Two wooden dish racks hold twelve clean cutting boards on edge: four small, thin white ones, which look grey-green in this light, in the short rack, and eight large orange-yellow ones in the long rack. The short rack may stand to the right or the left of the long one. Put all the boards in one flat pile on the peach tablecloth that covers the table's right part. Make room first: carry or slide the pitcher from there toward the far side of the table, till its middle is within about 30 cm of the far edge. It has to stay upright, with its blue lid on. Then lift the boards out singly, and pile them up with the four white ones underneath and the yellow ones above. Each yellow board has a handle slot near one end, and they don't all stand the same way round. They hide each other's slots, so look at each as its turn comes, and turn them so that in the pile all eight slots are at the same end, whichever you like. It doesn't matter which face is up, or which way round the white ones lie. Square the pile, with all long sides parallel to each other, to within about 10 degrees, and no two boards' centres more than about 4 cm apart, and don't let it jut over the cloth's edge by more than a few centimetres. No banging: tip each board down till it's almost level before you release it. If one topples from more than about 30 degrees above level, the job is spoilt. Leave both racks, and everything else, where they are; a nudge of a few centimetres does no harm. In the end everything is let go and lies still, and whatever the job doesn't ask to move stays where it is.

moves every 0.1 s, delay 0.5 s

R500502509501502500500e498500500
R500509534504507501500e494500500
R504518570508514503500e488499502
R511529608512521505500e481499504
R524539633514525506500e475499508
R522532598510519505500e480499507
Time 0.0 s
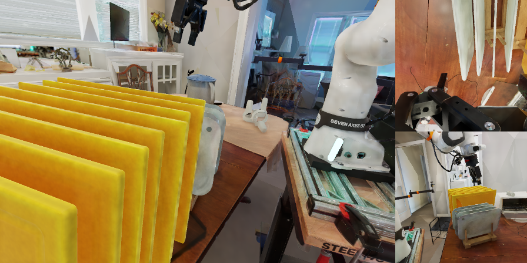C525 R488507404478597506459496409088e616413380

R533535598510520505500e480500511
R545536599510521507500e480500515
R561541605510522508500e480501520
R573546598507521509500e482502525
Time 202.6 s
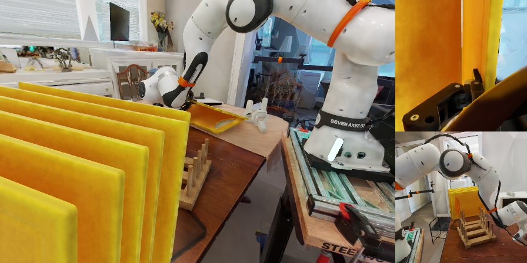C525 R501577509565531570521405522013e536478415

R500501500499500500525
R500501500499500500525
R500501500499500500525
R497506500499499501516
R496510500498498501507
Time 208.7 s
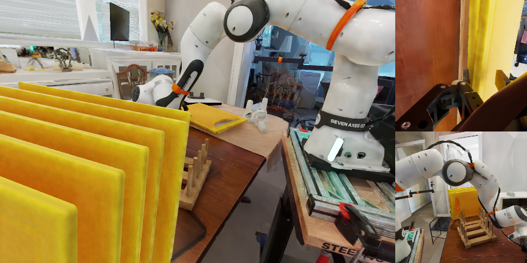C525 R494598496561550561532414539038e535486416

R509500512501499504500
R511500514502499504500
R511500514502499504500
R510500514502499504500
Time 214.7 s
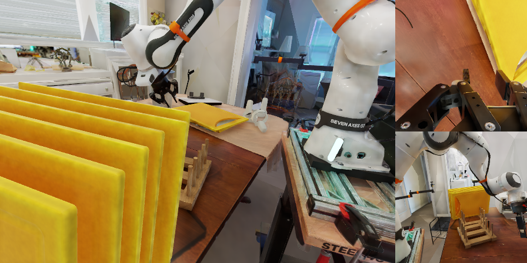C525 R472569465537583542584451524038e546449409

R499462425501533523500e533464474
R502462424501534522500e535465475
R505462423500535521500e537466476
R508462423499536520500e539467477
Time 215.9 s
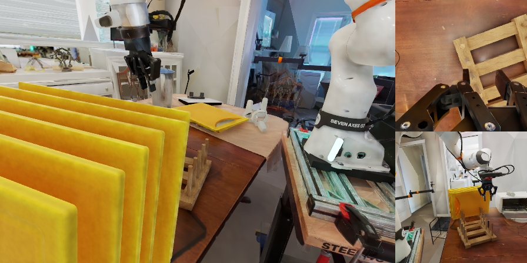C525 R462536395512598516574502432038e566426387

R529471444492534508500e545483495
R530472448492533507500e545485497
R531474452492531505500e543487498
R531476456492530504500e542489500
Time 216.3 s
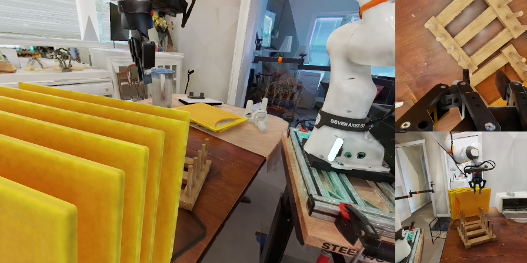C525 R466527375506600507549503413038e575421383

R530478460492528503500e540490501
R529480465493527503500e537492502
R528482469493525502500e535493503
R526484472494522501500e532494504
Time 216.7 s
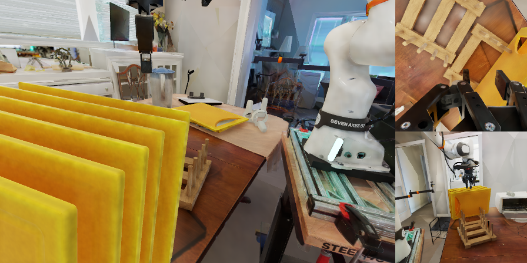C525 R473517354500600495516495401038e586416381

R524487477494520501500e529495504
R521489482495518501500e526496504
R518492487496515501500e523497505
R515494491497513501500e520498504
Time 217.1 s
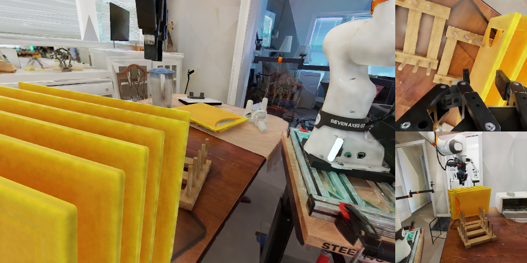C525 R480511341497599487491487401038e594414381

R512496494498510501500e516498504
R508498498499507501500e513499503
R506500500500506501500
R505501502500505501500
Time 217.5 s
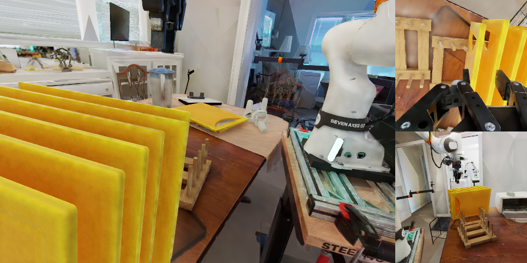C525 R485507334496598482478481404038e599413381

R505501502500504501500
R505501502500504502500
R505500502500504502500
R505500502500503501500
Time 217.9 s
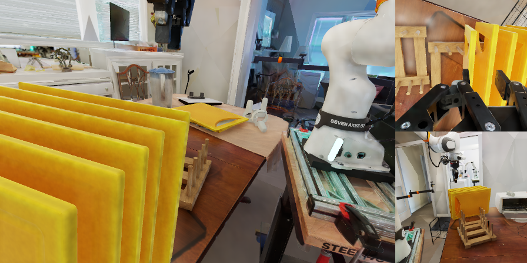C525 R487505332495598480472480406038e601413381

R504499501
R502499500
hold
hold
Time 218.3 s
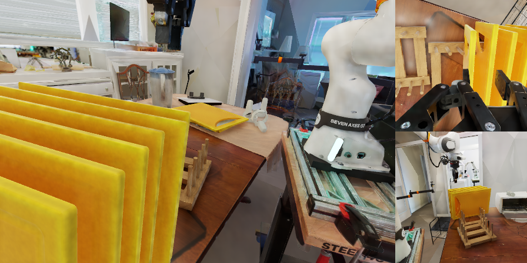C525 R487506332495598480470479407038e602413381

hold
hold
hold
hold
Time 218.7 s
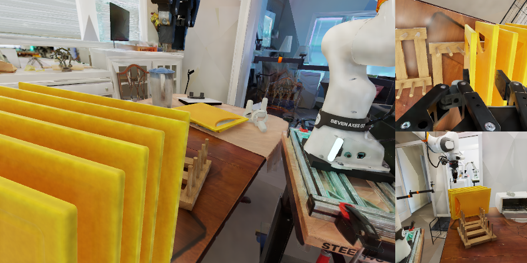C525 R488505332494598480468479408038e603413382

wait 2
R484504503
R470508507
R469508506
R460511508
R454512509
R460509508502497501500
R457511510502497501500
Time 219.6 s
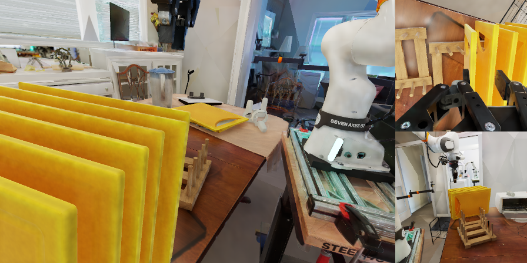C525 R488506333493598480468479408038e603413382

R454512511502497500500
R461510509501497500500
R457512511501497500500
R454513512501496500500
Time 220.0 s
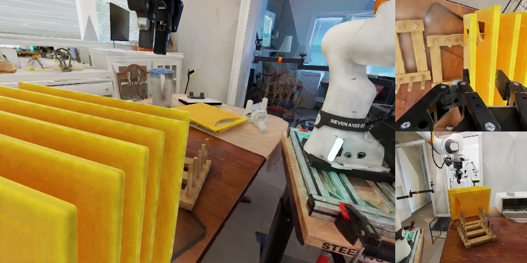C525 R479508334493598479466478409038e595414381

R462510510501496500500
R459515510502497500500
R458519510502497499500
R454522511501497499500
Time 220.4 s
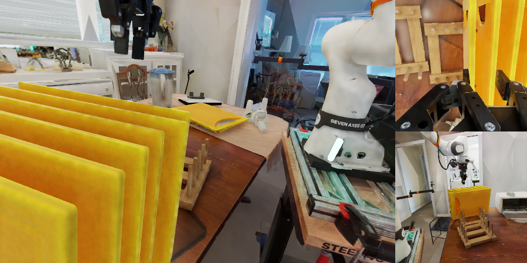C525 R469511337492598480466478409038e586416379

R461519510501496499500
R468528506501496499500
R474536502501497499500
R479536499501497499500
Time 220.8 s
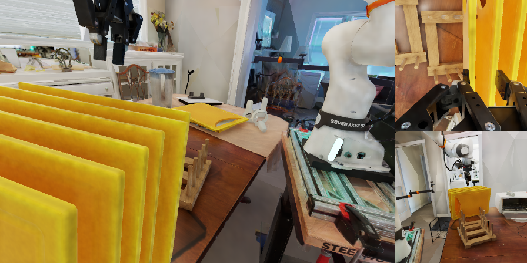C525 R458515339492598480466479408038e576420378

R484541497501497500500
R488544494500497500500
R491540493500496501500
R494536492500496500500
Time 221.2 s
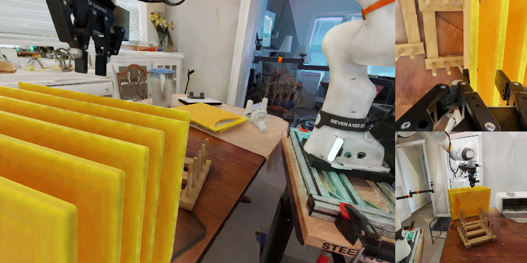C525 R449522340493598481466479408038e567425377

R496526494500497500500
R497517496500497500500
R497508498
R497503499
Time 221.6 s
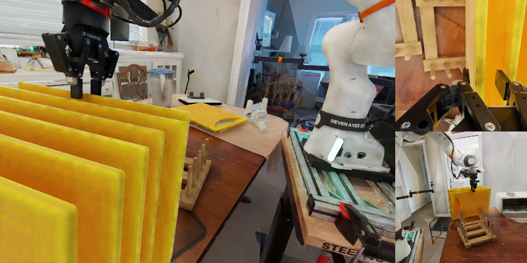C525 R446535339493598481466480408038e561429376

R497503499500497501462
R497503499500497501462
R498503499500498500464
R499503500500498500475
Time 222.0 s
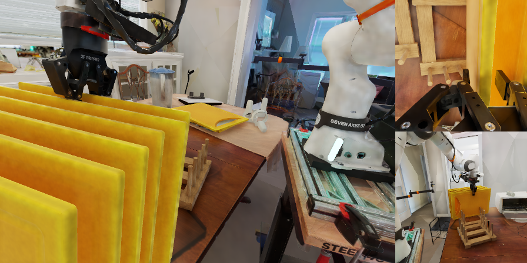C525 R445541338493598481466480408038e558432375

R498502500499499500485
R498501500499499500488
R498501500499499500488
R498501500500499500488
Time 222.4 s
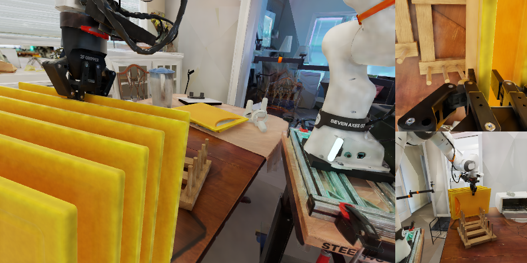C525 R445541338493598481467480408020e558432375

R498501500
R498501500
R498501500
R498501501
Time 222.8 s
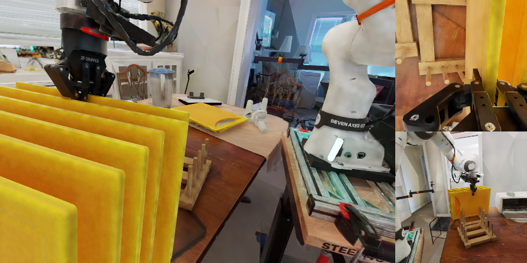C525 R445541338493598481468480407013e558432375

R499497502
R499492503
R500471507
R502451511
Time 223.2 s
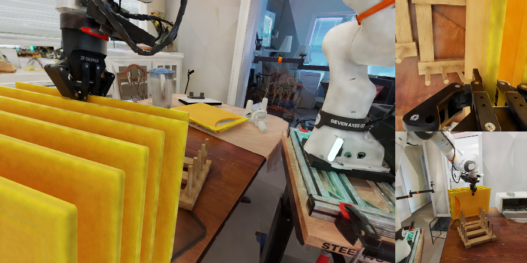C525 R445541337493598481469480407013e558432375

R504428515
R505430514
R508416516
R511429512
R515424512
R517419512
R516430510
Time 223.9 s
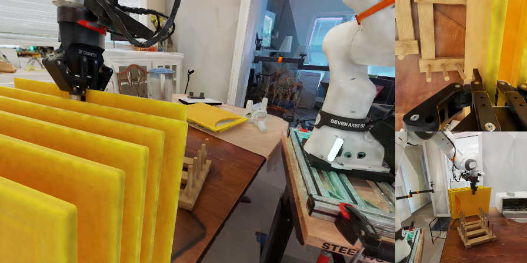C525 R444535340494598481470480407013e559431376

R514443508
R513458506
R512468504
R511471503
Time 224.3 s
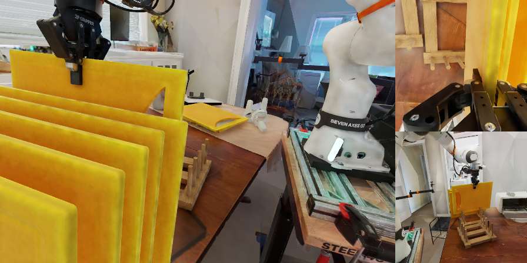C525 R444524342494598481470480407013e562429377

R511471503
R509472503
R507475502499503501490
R505483500
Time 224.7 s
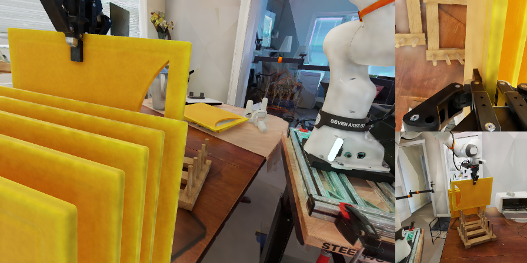C525 R445515344494598481471480406013e565426378

R504493498
R502502496
R501507496
R499507497
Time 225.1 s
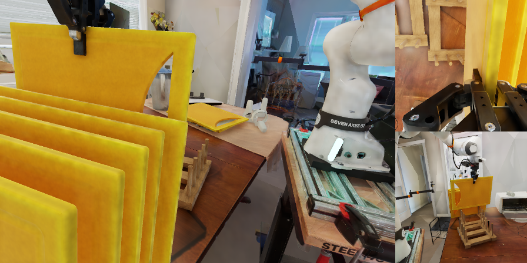C525 R446511345494598481470480406013e567425379

R497504498
R495500498
R494499499
R494499498
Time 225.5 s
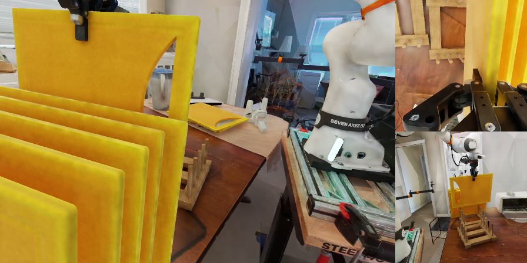C525 R448507345494598482469480407013e569424379

R494499499
R495499499
R496500499
R497500499
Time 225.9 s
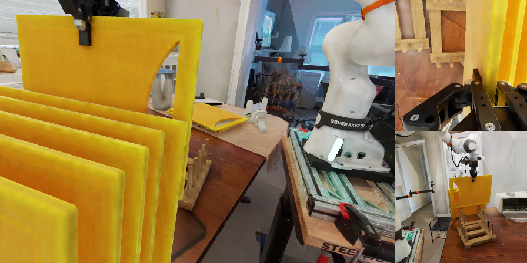C525 R449508345495598481468480407013e569424379

R498501499
R498501499
R498500499
hold
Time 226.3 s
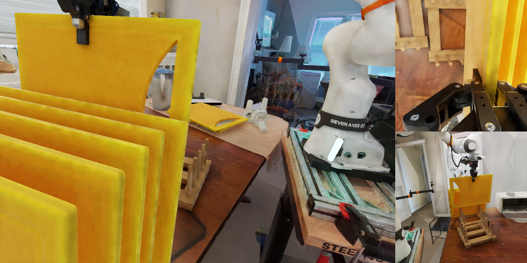C525 R448508345493598481468480408013e569424379

hold
hold
hold
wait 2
R506498515503500499490
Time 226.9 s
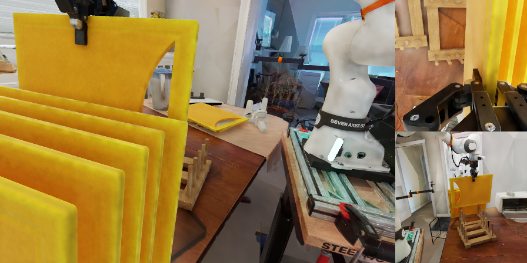C525 R447508344493598481468479408013e569424379

R510495529506501498490
R515492543509502497490
R517492543509501496490
R521490547511502496490
R524489549511502495490
R526489553512503495490
R525491545510503495490
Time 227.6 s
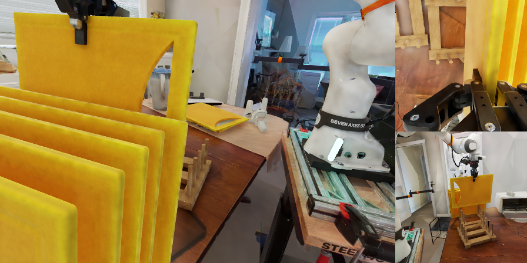C525 R447508348493598483467481407013e569424379

R526492547511503495490
R528494549512504495490
R530495553513504495490
R528496545511504495490
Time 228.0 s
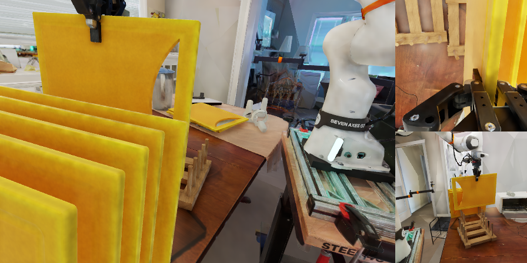C525 R449506358495599489466488407013e570423380

R529497547511504495490
R530498549512504495490
R531499554513504494490
R529498546511504495490
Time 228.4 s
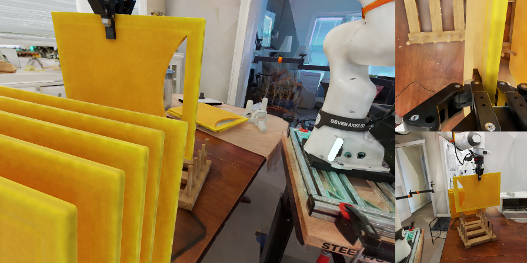C525 R452504371499600499464498407013e572422382

R529499547511504494490
R529500549512504494490
R531501553513504494490
R529500546512504495490
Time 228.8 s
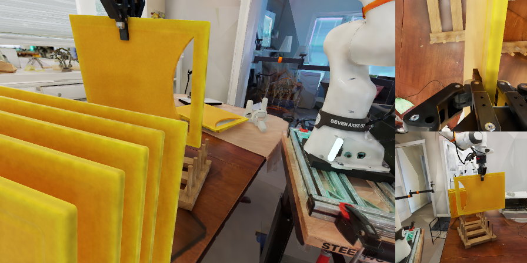C525 R456504381502600505462505408013e574421383

R530501547511504495490
R531501548512504494490
R532502552513504494490
R529501545511504494490
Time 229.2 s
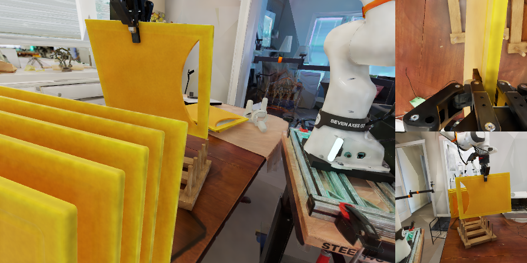C525 R460505395506599513459515410013e575421385

R530502546511504494490
R530503547512504494490
R531504552513504493490
R528503544511503494490
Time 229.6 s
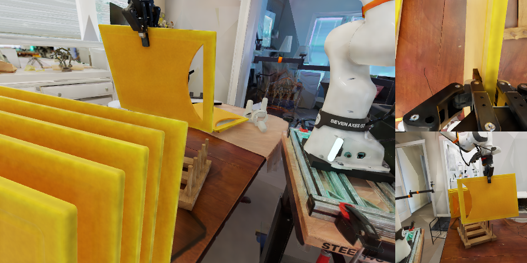C525 R463507406510597520457522412013e575420386

R528504546511503494490
R527506547511503494490
R527508552512503494490
R523507545511503494490
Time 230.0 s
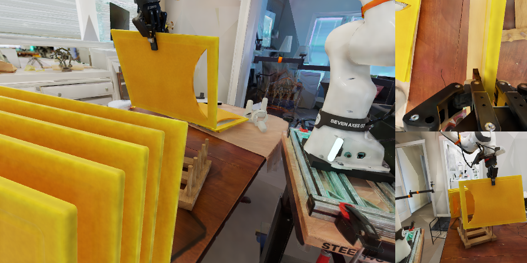C525 R467509416513596525455528415013e575420387

R522508546511503494490
R521509548512503495490
R522511552512503494490
R519509545511502495490
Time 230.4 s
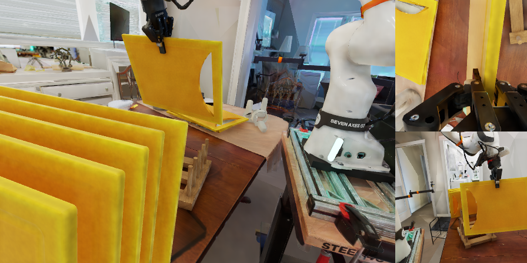C525 R473512429519593531454536419013e575420389

R519510546511502495490
R520510548512502495490
R521511552512502494490
R520508545511501494490
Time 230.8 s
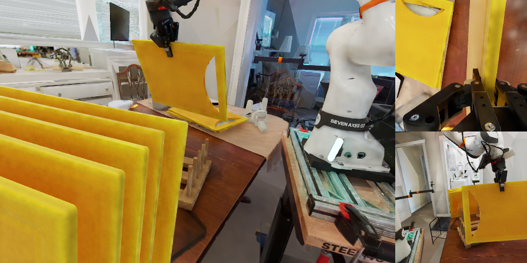C525 R476515439523591534452541422013e574421390

R520508546511501494490
R520509548511501493490
R521509552512502493490
R519507545511501494490
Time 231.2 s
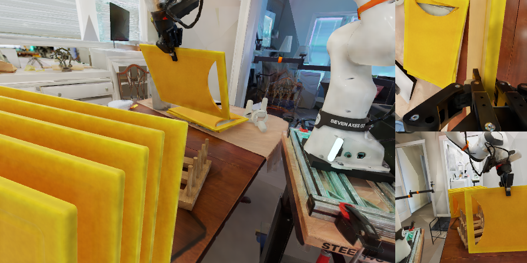C525 R480519451528588539451548427013e571423392

R519507547512501493490
R519507549512501493490
R520507553512502492490
R517505546511502493490
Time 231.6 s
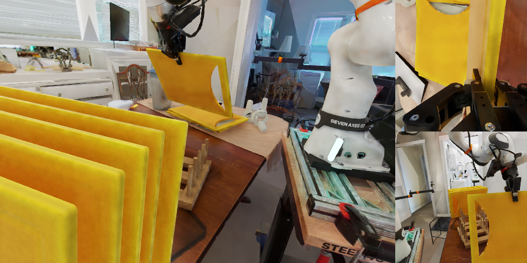C525 R484523461531585542451552430013e569424394

R517505549511502492490
R517506550512501491490
R518507554513501491490
R516505547512501492490
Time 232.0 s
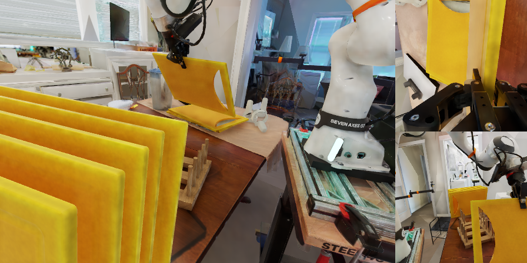C525 R488528473536581546451558435013e565427396

R518506548512501491490
R519507550512501490490
R520508554513502489490
R518505547511501490490
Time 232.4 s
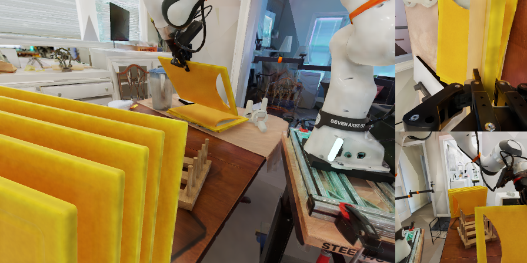C525 R492532483541577548451563440013e561430399

R518509547512501489490
R518512547513501488490
R520515549515501487490
R518511543513500488490
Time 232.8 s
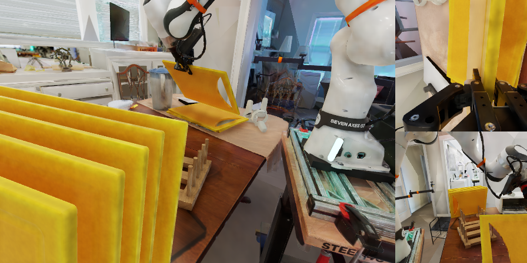C525 R495536493545574551452568444013e557434402

R517518536515499487490
R516524529516499485490
R516530524518498484490
R514521520515498485490
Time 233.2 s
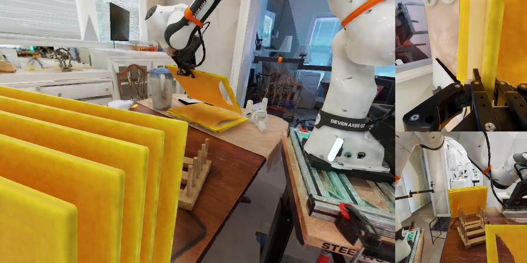C525 R499543504551567554454574451013e551442405

R512521518516498485490
R511518517516498485490
R511516517517498484490
R512512515515499486490
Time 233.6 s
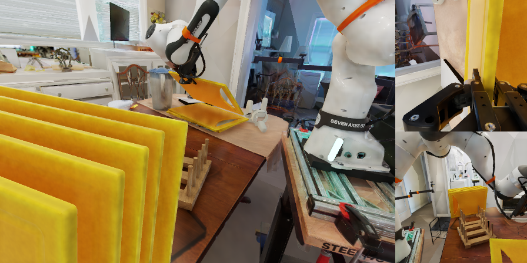C525 R501553510556559558459581457013e545451407

R513511513514500487490
R513510512512500488490
R514509511510500489490
R515508510509500490490
